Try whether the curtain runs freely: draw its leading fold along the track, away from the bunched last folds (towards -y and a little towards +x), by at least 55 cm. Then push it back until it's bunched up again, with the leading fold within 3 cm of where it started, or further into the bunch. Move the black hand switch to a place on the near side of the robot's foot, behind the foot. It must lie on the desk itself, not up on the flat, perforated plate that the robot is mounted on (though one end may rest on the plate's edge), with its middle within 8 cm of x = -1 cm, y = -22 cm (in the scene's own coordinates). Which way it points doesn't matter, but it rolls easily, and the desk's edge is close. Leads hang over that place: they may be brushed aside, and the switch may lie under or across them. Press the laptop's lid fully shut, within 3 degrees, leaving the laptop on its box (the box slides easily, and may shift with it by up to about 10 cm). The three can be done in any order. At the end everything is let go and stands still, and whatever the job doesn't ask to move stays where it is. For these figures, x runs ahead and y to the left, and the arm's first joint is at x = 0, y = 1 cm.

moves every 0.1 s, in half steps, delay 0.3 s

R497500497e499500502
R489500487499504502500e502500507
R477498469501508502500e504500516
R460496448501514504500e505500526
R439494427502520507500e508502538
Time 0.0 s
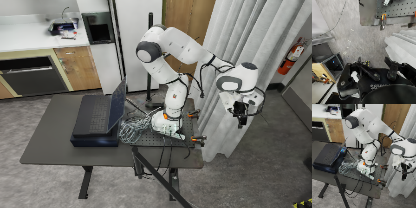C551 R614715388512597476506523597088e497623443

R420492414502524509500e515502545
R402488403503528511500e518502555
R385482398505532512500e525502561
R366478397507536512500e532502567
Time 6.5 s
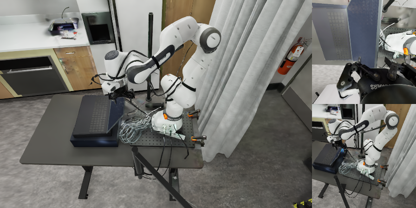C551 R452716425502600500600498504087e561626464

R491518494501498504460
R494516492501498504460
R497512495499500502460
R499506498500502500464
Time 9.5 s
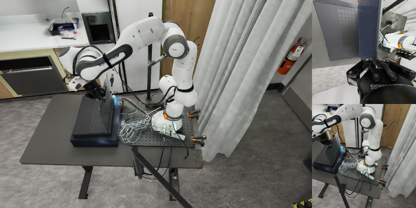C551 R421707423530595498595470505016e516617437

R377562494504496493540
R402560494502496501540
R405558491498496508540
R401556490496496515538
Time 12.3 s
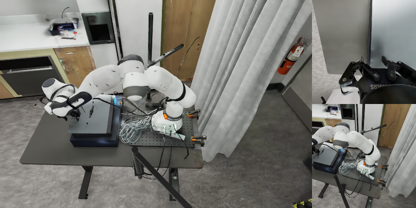C551 R362754420499600502600501504072e474646407

R510556492493496496500
R510556494493498496500
R510554494493498496500
R510554494493498496500
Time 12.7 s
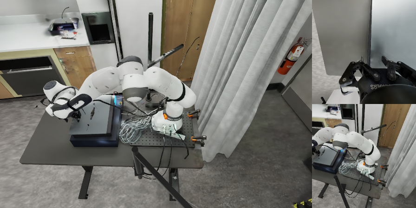C551 R362757420498600503600502504072e473647406

R510554494493498496500
R510554494493498496500
R510554494493498496500
R510554494493498496500
R510554494493498496500
R510554494493498496500
R516506496493498496493
R520458495493500496493
R550426507494506492495
R581396514494514490500
R605400516493520488500
R621418514491524487500
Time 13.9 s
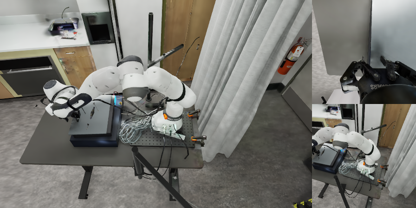C551 R362755421498600503600502504064e475645407

R625440513492524485500
R605466504491520487500
R602476505493520488500
R603480509495522486500
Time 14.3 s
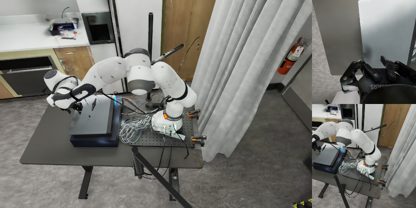C551 R371742427500600504600500495064e482637409

R612480516495526486500
R595480507495522488500e559452551
R597482508495522488500
R601482511495524488500
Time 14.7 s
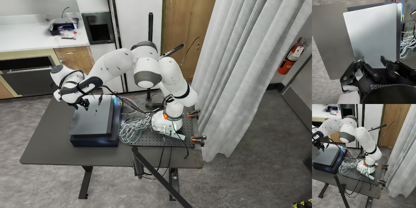C551 R382738432504600505599496484064e490630412

R610482515497528489500
R593484509494522490500
R595486507494524490500
R599488510497526489500
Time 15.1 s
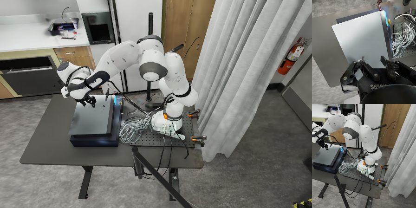C551 R393736437509599507596493473064e497625417

R607490519499530487500
R589490510499524489500
R591492510498526491500
R592494513500528492500
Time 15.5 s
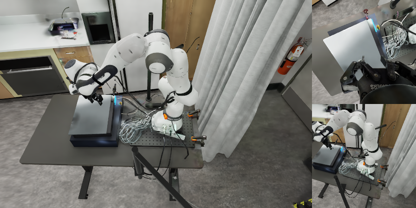C551 R405736443514599508592490461064e503620424

R601496517503532490500
R585494509500524492500
R584494511500526492500
R587496515502528492500
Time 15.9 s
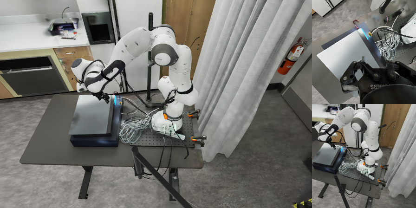C551 R416737448519598510585489449064e510618432

R595500526505532491500
R602504530506536491500
R604506530508536492500
R598506527510536492500
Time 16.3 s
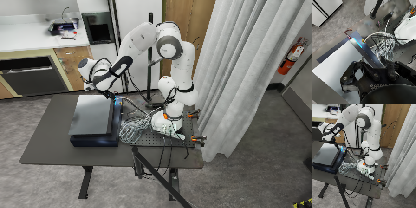C551 R427738452524596512578488438064e516616440

R596508526512536493500
R595510526514536494500
R590512527514534494500
R590516527516534494500
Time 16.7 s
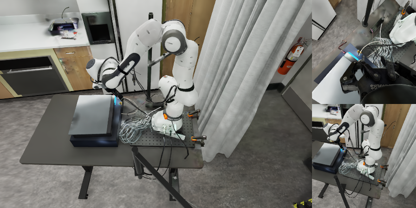C551 R438741458530595513567489427064e522616447

R590518529519534493500
R584518527519532493500
R584522527521534493500
R584528527522534496500
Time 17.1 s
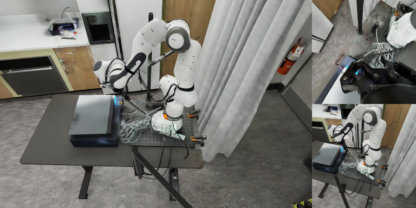C551 R451745463535592516554494416064e527616452

R580528526522532496500
R578536525523532498500
R574544524523530500500
R570548525523530500500
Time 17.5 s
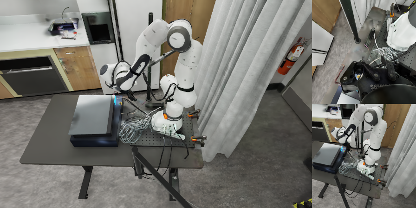C551 R462750468541589519540501409064e529617453

R552538521519522499500
R544538520515518500500
R534536520513514499500e472498488
R532536521511512499500
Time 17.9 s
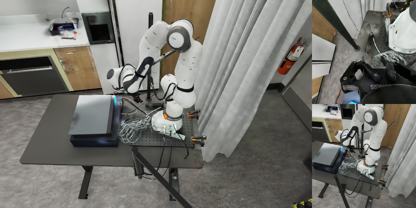C551 R473757472545586522527511404064e530617452

R530532519511510499500
R523526515509508498500
R519520514509508498500
R515516512507506498500
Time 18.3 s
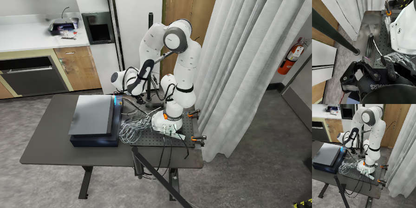C551 R479763474547585524521516403064e527616451

R513514514507506498500
R513514512506506500500
R513514512506506500500
R512510509506506500500
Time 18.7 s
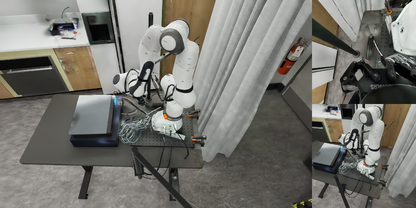C551 R482767475547585524518518403064e524616449

R510506509506504500500
R506502508504504499500
R504500507
R502498507
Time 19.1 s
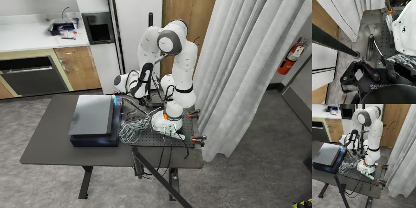C551 R484769475548584525517519403064e521616447

R502498507
R500498506
R500498506
R501498504
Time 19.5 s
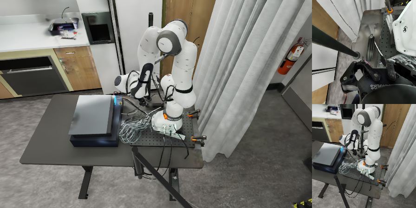C551 R484769476548584526516520403064e520616447

R499496504
R499496504
R497496503
R499498504
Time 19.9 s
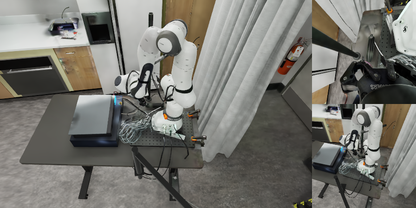C551 R485769476548584526516521403064e520616447

hold
hold
hold
hold
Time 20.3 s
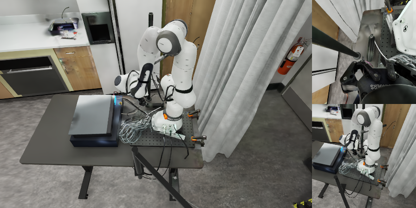C551 R484769476548584526515521403064e520616447

hold
R515524506501500498494
R527550514500502500494
R527552514
R538566514
R537568516
R534562513
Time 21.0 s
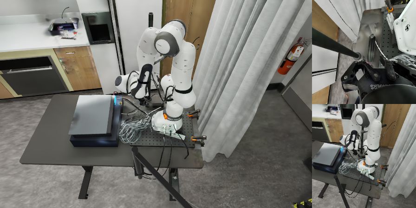C551 R485772477548584526514522403058e516617444

R531556515
R528550512500500500500
R523546508e421538454
R519538505e436534462
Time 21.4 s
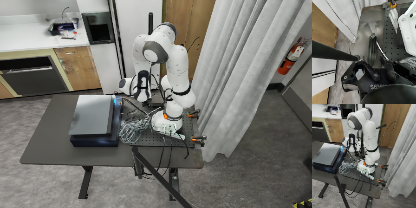C551 R490780480548584525513522403058e504620437

R517532505
R514528504
R512526501
R513526499
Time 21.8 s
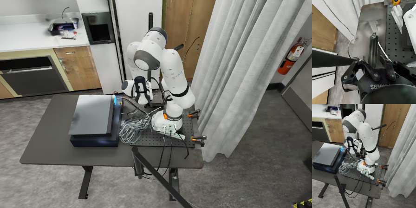C551 R493785481549584525512522403058e494624432

R513524499e465524482
R511522499e470522481
R507516498497498503460
R505512497498498501460
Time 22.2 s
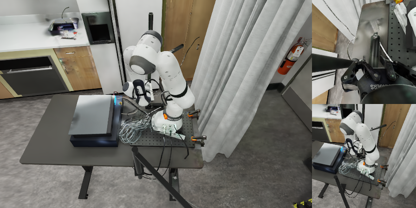C551 R495788482549583526513523403058e489627429

R502508494498498501460
R500506494497498503460
R498506493497498503460
R498506493497498503460
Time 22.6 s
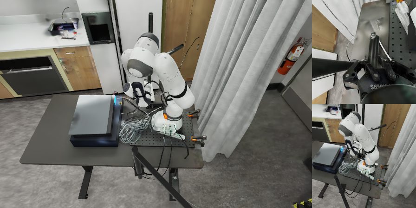C551 R496790483550583525513522403043e486629428

R498506493499498504460
R498504493
R500504494
R500504494
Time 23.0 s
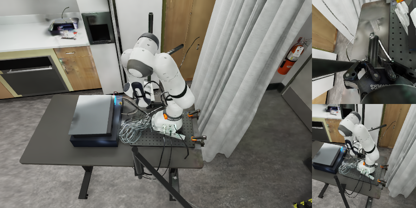C551 R496790483550583525513522403042e486629427

R500504494
R498504493
R498504493
R500504494
R498504493
R498504493
R500504494
R500504494
R500504494
R512496501502496492490
R524486511503492480490
R530462504505490468490
R532438498503490459490
R510412486500490461490
R493394473497492464490e586448503
R473376455491494473490
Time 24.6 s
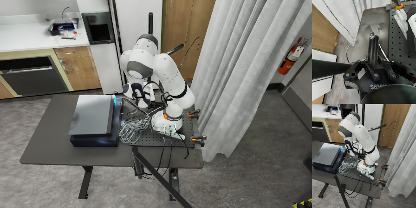C551 R500788483556578527517521404041e486630425

R460364441487496480490
R452358431482496489490
R448358424480496497490
R447364415480496505490
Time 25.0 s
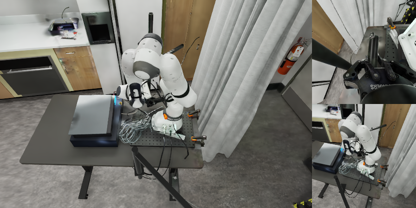C551 R499774481569565532526519405041e494625423

R444370408478494513490
R446374402479490517490
R447376398482486522490
R452382394485482525490
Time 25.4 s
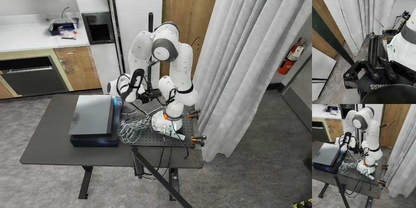C551 R492756474572561532531512406041e512617437

R460390388484478527490
R478410390487478525490
R492428394488478522490
R500442401490480520490
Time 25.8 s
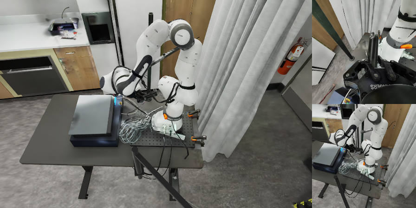C551 R483740459565569531538505408041e530618458

R507460429492486512490
R516472428494484513490
R523480423494482513490
R529480410494478515490
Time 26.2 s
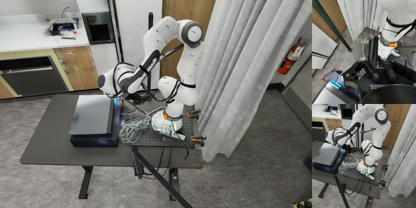C551 R479728442551579534550504414041e540622467

R524486428494484513490
R529494425494484513490
R534500422494482513490
R539506409494478515490
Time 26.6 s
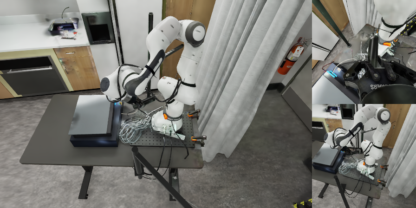C551 R480724431543583536559505419041e541623469

R532506428494482513490
R538510429496482514490
R542516429494482513490
R551520419494480513490
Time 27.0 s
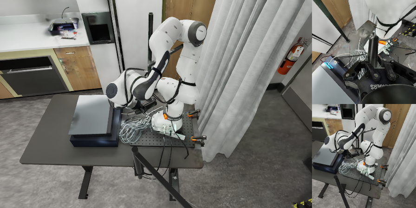C551 R483724420535585539567507426041e541624471

R545516435495484511490
R548520438497484510490
R552524438497484510490
R559530429497480510490
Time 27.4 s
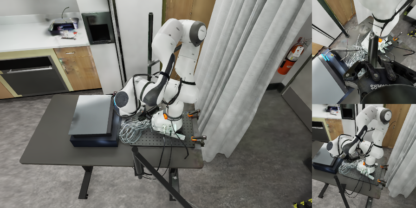C551 R488726410526587541575509434041e539623471

R548524445498486508490
R550530447500486506490
R552534446500484506490
R561540438502482507490
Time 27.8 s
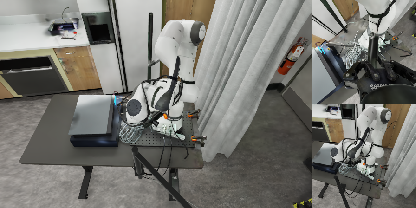C551 R494728402519589542580511441041e537623470

R549534451502486507490
R551538452505486505490
R552544452503486505490
R560550446503484505490
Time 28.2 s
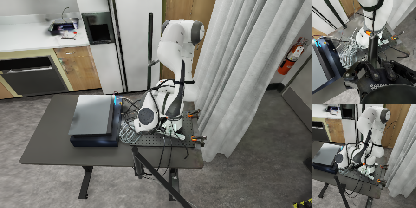C551 R501733394512590543585513449041e534621466

R551540458505488505490
R552544460505488505490
R553550458505488504490
R559556450505486504490
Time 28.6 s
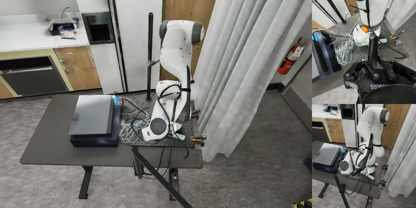C551 R510739386505589544590515459041e531618457

R546544461505490504490
R546548461507488504490
R547554457507488504490
R554564453507486504490
